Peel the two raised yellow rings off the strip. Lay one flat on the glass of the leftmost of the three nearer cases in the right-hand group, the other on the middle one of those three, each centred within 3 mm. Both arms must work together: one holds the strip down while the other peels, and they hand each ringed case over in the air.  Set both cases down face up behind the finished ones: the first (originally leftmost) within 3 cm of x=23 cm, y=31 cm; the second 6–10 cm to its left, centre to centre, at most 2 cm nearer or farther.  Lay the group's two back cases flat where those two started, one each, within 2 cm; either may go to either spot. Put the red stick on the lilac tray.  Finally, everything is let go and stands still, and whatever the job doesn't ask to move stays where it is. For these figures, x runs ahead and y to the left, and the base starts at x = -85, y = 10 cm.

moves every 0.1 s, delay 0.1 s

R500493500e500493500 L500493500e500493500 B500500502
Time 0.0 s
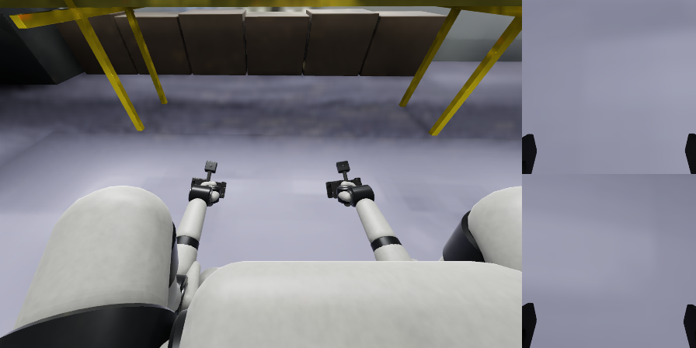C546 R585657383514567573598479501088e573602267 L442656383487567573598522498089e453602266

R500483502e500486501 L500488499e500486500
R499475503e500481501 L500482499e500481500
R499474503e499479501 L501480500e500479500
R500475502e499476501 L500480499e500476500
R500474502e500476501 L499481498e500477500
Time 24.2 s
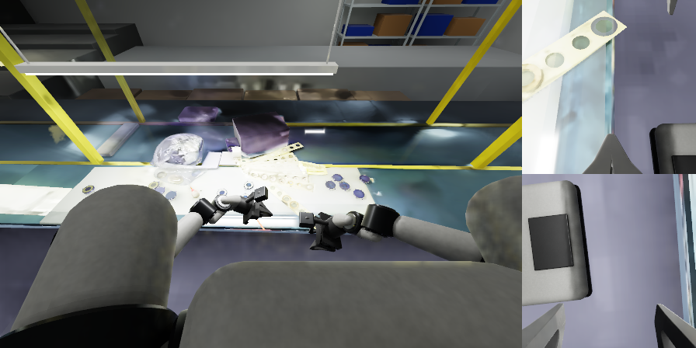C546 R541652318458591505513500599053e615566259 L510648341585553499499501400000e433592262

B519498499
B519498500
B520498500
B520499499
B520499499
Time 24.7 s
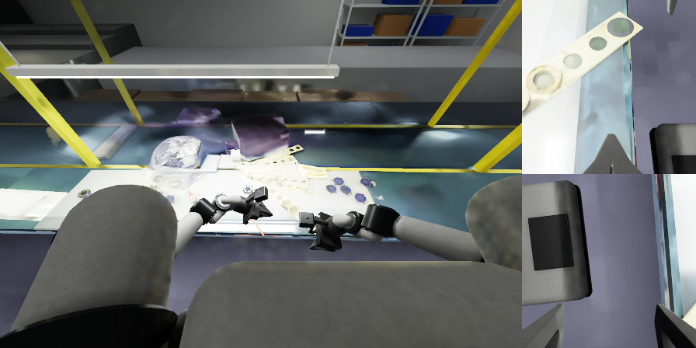C546 R541656319458591505513500599053e615570260 L510652342585553499498501400000e433596263

B520499500
B519498500
B519498499
B519498499
B519498499
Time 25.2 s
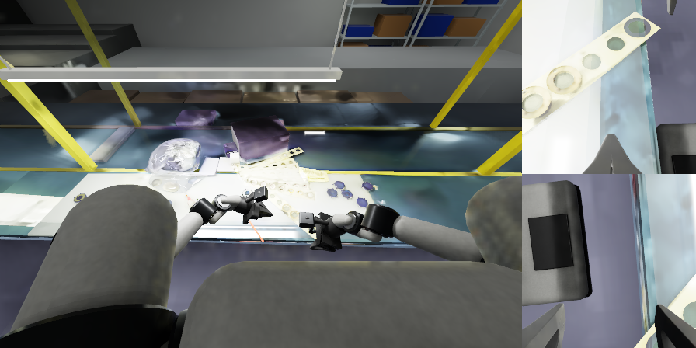C546 R540651321458591506515500599053e612566260 L509648344585553497496501400000e431592267

B519499499
B520499499
B520499500
B520498500
B520498499
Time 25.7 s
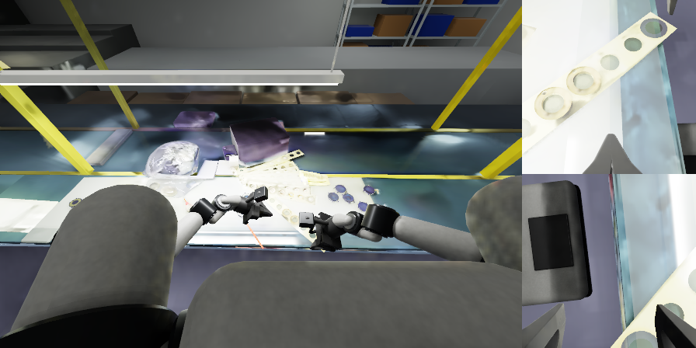C546 R540649319458591505513500599053e614564261 L508646342585553499499501400000e432590263

B519498499
B519498500
B519499500
B519499499
B520499499
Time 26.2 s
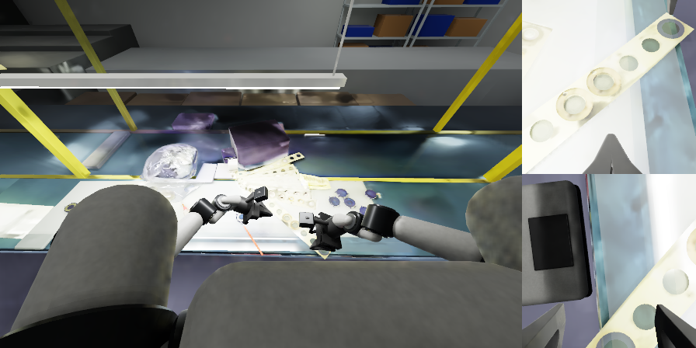C546 R544654319458591506514500599053e617568259 L513650342585553498497501400000e436594264

B520498499
B520498499
B520498499
B519498500
B519498500
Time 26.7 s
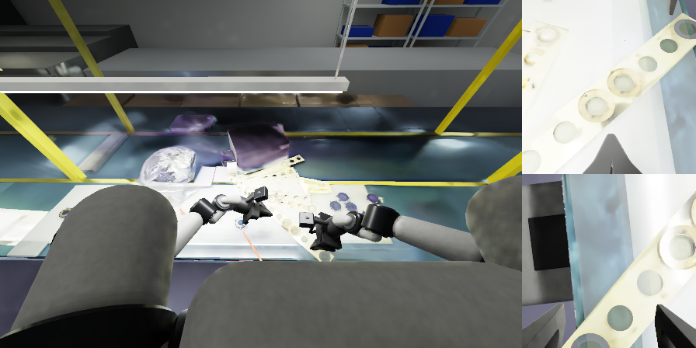C546 R543653317458591505513500599053e617567258 L511649340585553499499501400000e435593261

B519498499
B519499499
B520499500
B520499500
B520498499
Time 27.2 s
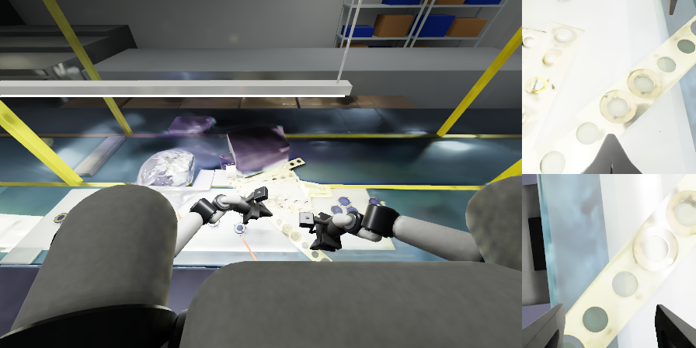C545 R541651322458591505511500599053e616566264 L509647344585553500500501400000e434592264

B520498499
B519498499
B519498500
B519499500
B514499500
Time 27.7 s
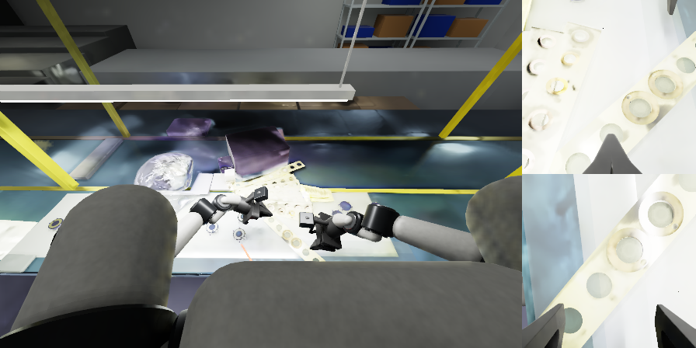C546 R540652319458591505512500599053e614567260 L509649341585553499499501400000e433593262

B510499499
B505499499
hold
hold
hold
